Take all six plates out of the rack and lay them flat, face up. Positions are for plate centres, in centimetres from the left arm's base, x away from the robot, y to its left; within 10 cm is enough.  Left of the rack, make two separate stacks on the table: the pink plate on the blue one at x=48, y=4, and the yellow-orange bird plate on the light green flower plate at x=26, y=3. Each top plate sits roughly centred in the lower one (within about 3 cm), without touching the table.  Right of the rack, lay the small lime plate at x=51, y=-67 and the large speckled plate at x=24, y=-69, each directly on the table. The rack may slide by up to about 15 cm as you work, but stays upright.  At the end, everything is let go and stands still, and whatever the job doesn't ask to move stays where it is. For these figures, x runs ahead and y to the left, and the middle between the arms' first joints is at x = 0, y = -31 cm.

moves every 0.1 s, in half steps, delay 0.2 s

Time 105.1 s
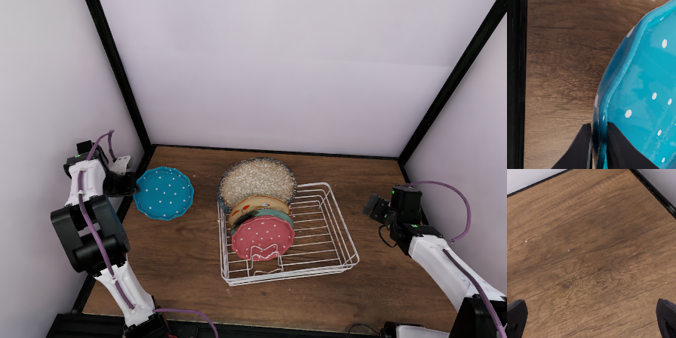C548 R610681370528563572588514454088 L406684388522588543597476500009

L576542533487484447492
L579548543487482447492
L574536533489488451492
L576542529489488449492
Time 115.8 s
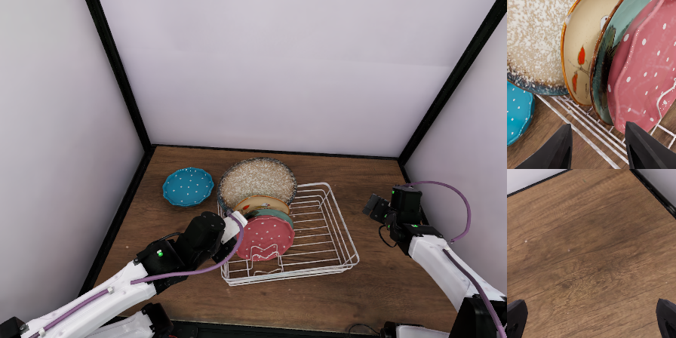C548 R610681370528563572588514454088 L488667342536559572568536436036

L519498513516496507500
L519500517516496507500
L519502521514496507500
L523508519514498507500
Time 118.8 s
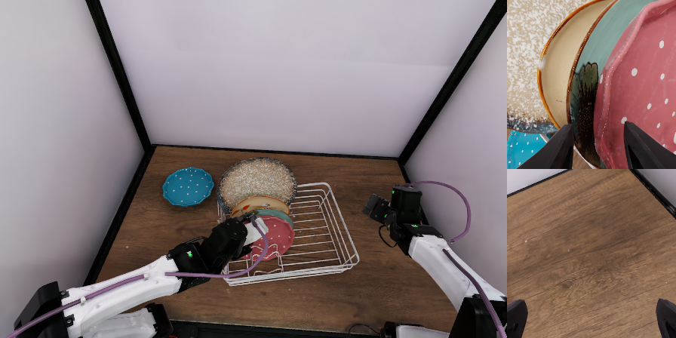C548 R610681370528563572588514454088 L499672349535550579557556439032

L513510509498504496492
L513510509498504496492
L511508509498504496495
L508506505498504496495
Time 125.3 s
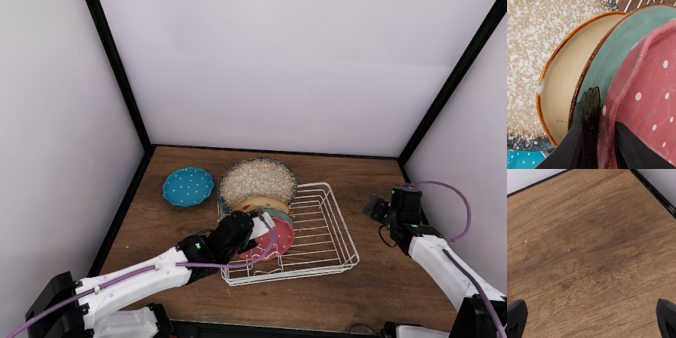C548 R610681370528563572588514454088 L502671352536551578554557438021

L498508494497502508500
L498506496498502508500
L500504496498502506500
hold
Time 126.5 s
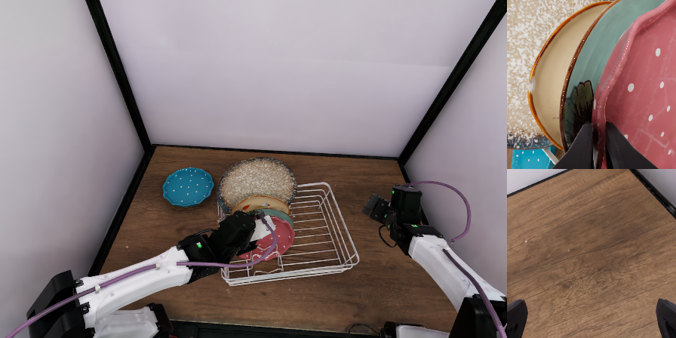C548 R610681370528563572588514454088 L502672351534555576548560436008

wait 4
L503494488510498497493
L505492478518498499493
L504486468528498500493
L504482462532500498493
L504470464534500498493
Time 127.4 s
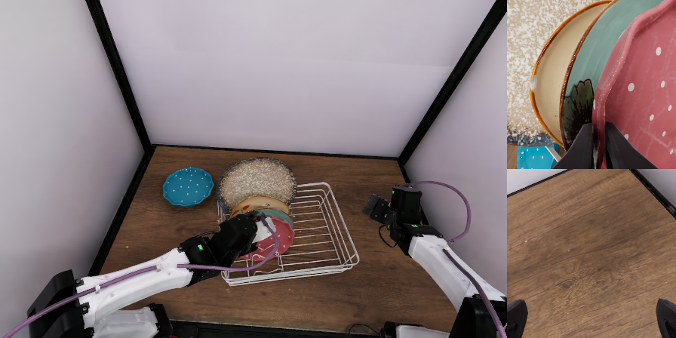C548 R610681370528563572588514454088 L502672350532552579548563439008

L504460470532502500493
L505444484524502499493
L502430496518502495493
L502434502513502491493
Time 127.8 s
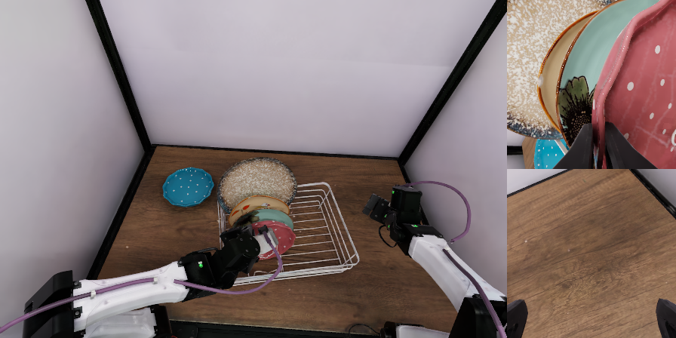C548 R610681370528563572588514454088 L502671345531542585546572448008

L502434502513502491493
L504438504513502489493
L506438504513502489493
L506438504513502487493
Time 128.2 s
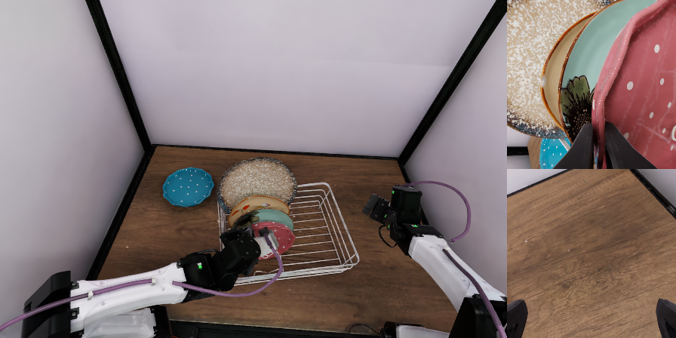C548 R610681370528563572588514454088 L502670344530542585544573448008

L506438504513502487493
L506442504513502487493
L510448505511500485493
L510460505509500487493
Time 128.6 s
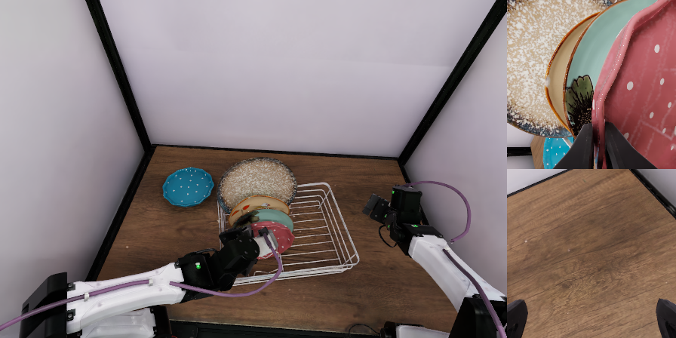C548 R610681370528563572588514454088 L502669344531542586543575449008

L510474505507498490493
L506486504505498492493
L504490504504498494493
L502494504502498494493
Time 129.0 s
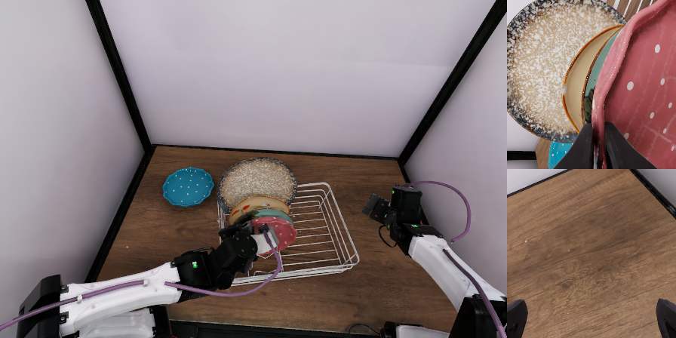C548 R610681370528563572588514454088 L502664344533538587545575451008

hold
hold
L496504502
L496504502
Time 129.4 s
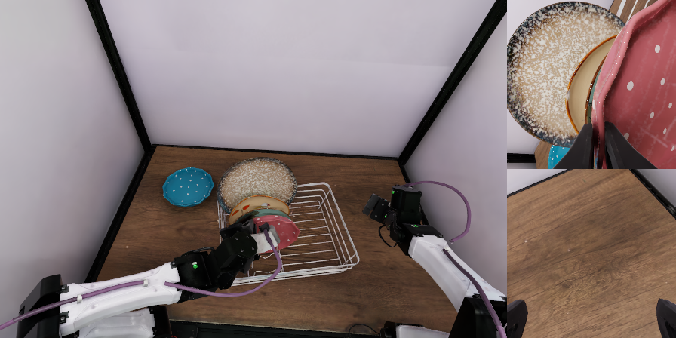C548 R610681370528563572588514454088 L503662344534535587547574452008

L496506502
L496506500
L498506500
L498504500
L498506500
L498492502
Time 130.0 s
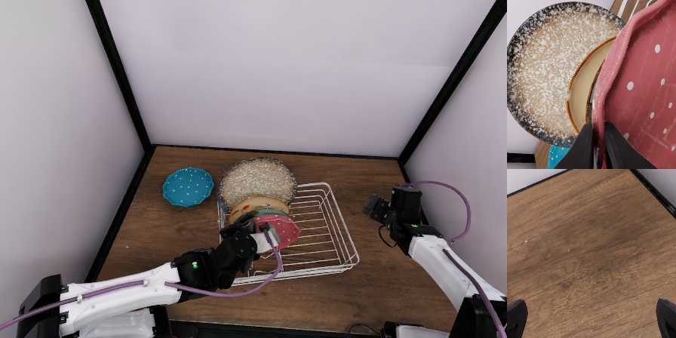C548 R610681370528563572588514454088 L503662344534535587547574452008

L498480504
L498464506
L499450510
L497440510
L497442510
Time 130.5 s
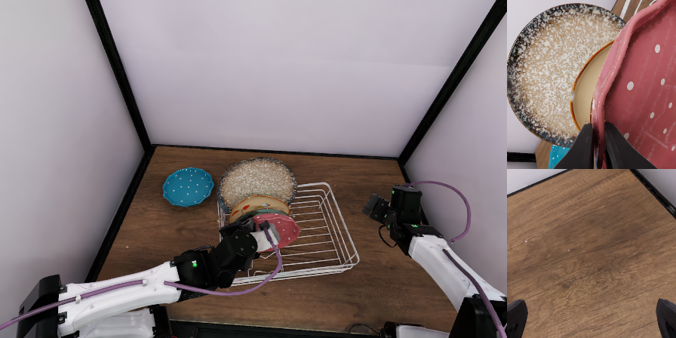C548 R610681370528563572588514454088 L503660345534535588548573452007

L497446508497504508493
L498450508497506510493
L490452507488504507493
L484452505478502503493
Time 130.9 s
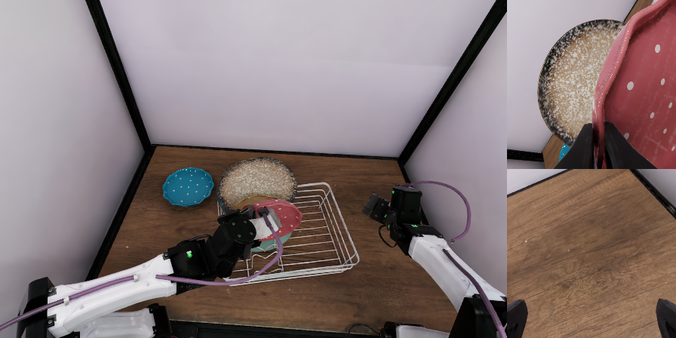C548 R610681370528563572588514454088 L503648347532532589553572455007

L462456502468500496493
L442460502457498489493
L426480499451498487493
L419494493449498487493
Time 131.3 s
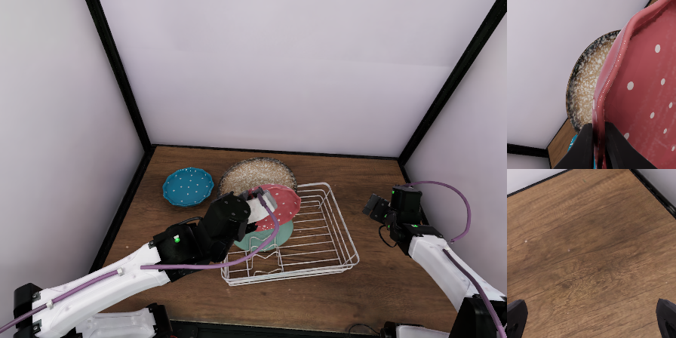C548 R610681370528563572588514454088 L499635350531534589558568454007

L435508484453504489493
L439518480453506487493
L439520480455506483493
L441516482459506481493
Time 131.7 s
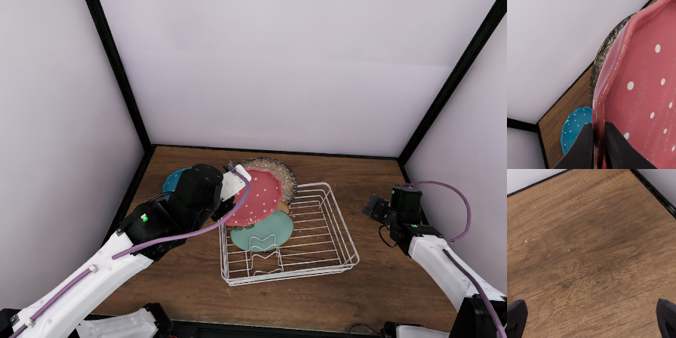C548 R610681370528563572588514454088 L484630354525546585567555450007

L441520484460506476493
L447524485462508476493
L449530487462510474493
L453536491464510474493
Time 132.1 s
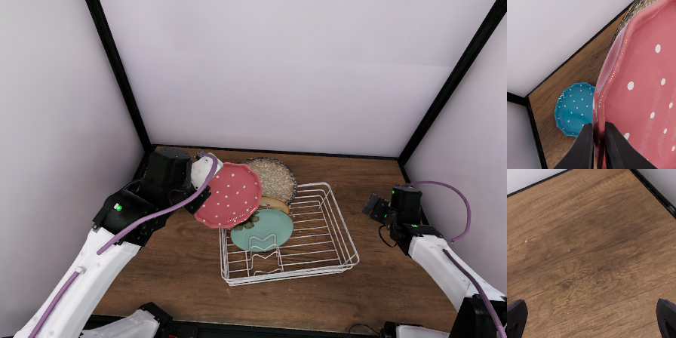C548 R610681370528563572588514454088 L469630356521557580577541451007

L462544496466512474493
L470552502466514472493
L496546494470520476493
L496546496472518474493
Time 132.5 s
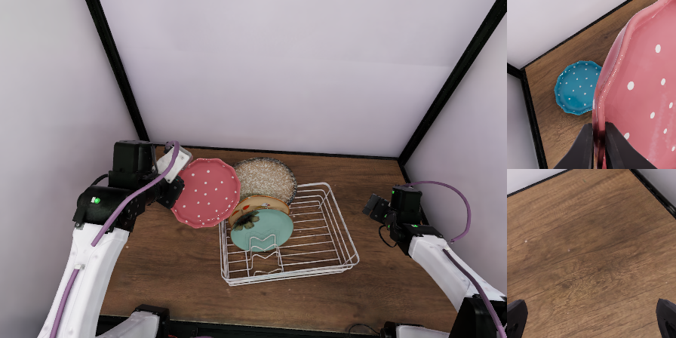C548 R610681370528563572588514454088 L453633359517563575585529457007

L494546498472518470493
L484552503472514466493
L492544500474514470493
L496544502474514468493
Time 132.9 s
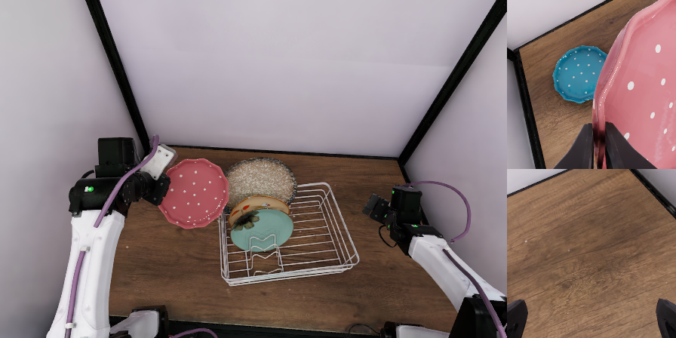C548 R610681370528563572588514454088 L444639362516569571589521460007

L500542502476514461493
L492544506473510456493
L481550513471504452493
L485552515469502448493
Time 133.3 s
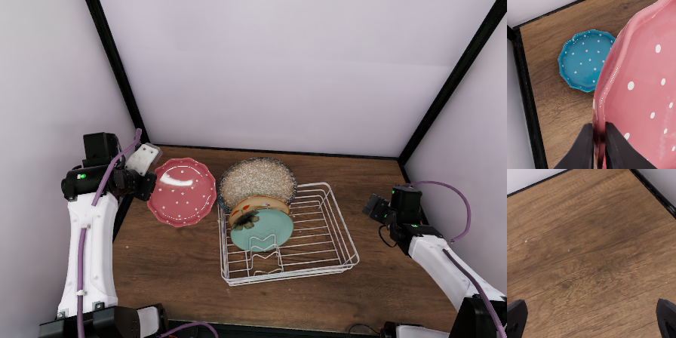C548 R610681370528563572588514454088 L433644366514574566593513465007

L501546510473506448493
L511546513472504444493
L517548515472500440493
L529542512474502439493
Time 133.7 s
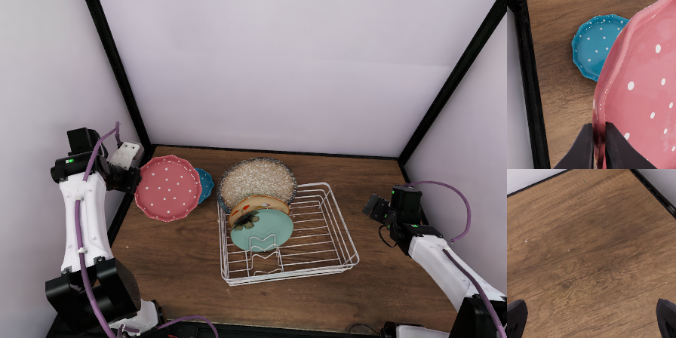C548 R610681370528563572588514454088 L420651373514579560597503475007

L533552516474498437493
L539558520472496436493
L546556523474494435493
L550560529476492435493
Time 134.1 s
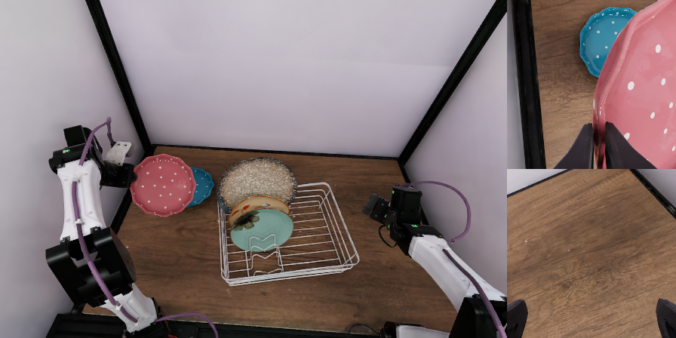C548 R610681370528563572588514454088 L414659380517582554598492482007

L554564531476492437493
L558562534478492439493
L562542524483498445493
L568544524485498447493
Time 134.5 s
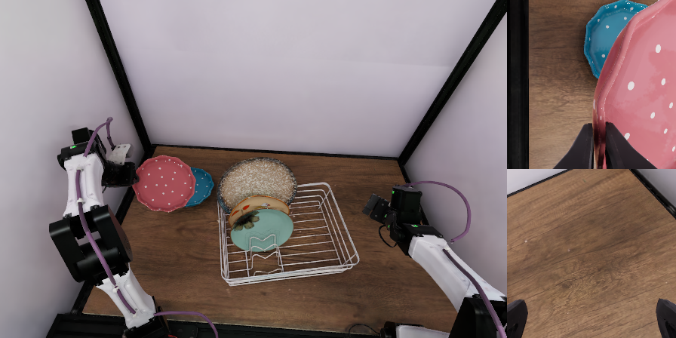C548 R610681370528563572588514454088 L410670387520585548598480494007

L574546523483498447493
L574556529481498445493
L571546520483500447493
L571554518481500447493
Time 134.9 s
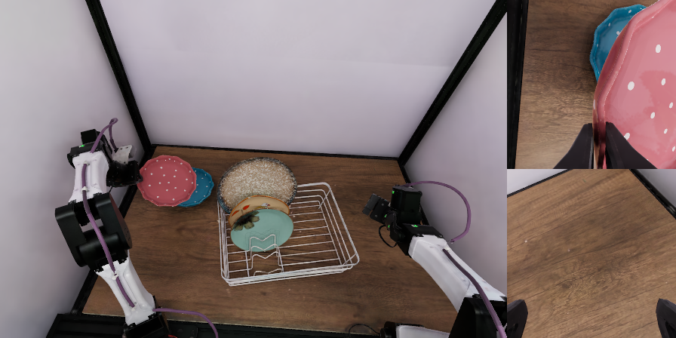C548 R610681370528563572588514454088 L409678395522586546596474503007

L575552513481498447493
L576556523481498447493
L577542513483502451493
L577548509481502449493
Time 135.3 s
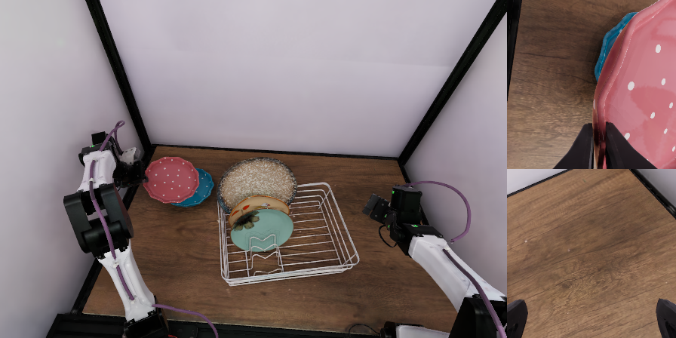C548 R610681370528563572588514454088 L409688402524587543594468511007

L576548503481500451493
L574542503483500451493
L574544497483502451493
L573540489483504453493
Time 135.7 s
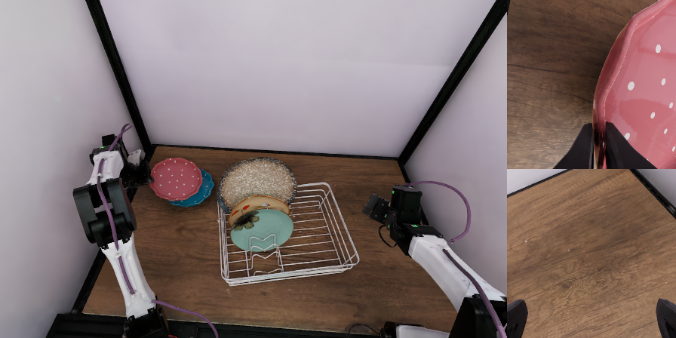C548 R610681370528563572588514454088 L410698408526588541592465518007

L573532483485506453493
L573522479487508455493
L571520476487508459493
L570524470485510459493
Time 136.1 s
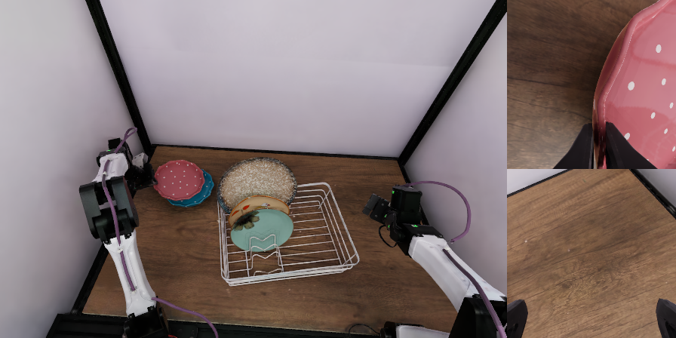C548 R610681370528563572588514454088 L411704411528588540589461522007

L568528468486510461493
L568534466486510461493
L568538464484510461493
L568542462484510461493
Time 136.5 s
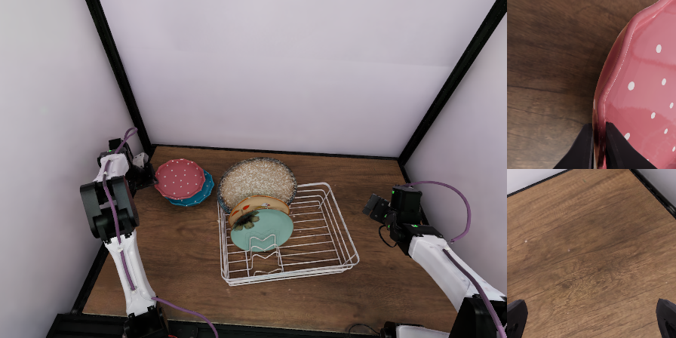C548 R610681370528563572588514454088 L411705413529587541589460522007

L568542458482510461493
L567540456482510463493
L567540454480510463493
L567540454480510463493
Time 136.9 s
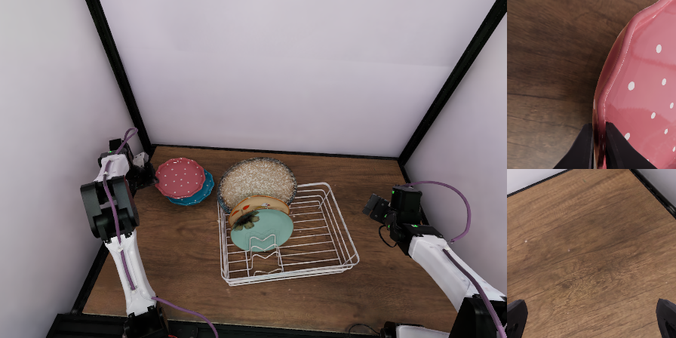C548 R610681370528563572588514454088 L411705414529586542589459522007

L567540454480512463493
L567540454480512463493
L565538454480510465493
L559536452480510467493
L549532455480508473493
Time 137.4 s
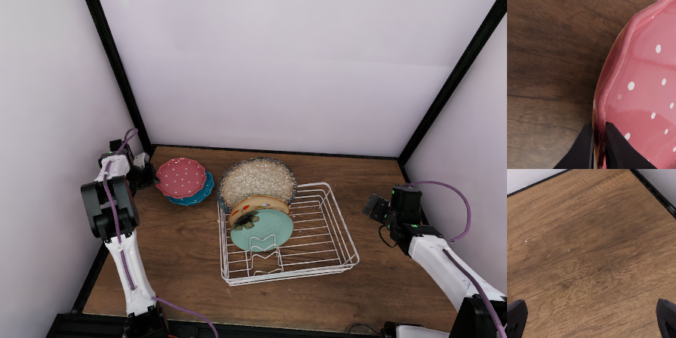C548 R610681370528563572588514454088 L413706414532584543587456521007

L535526458481506479493
L524518462481504485493
L518518463481502489493
L514516465481500491493
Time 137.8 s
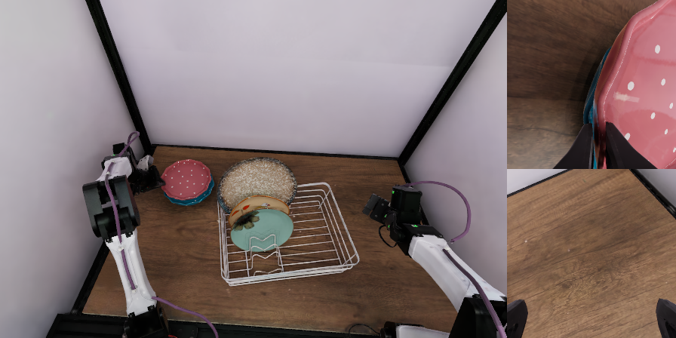C548 R610681370528563572588514454088 L417708413540582541584449518007

L504506472484498495493
L495500478488496501493
L493498482492498502493
L495498486494500502493
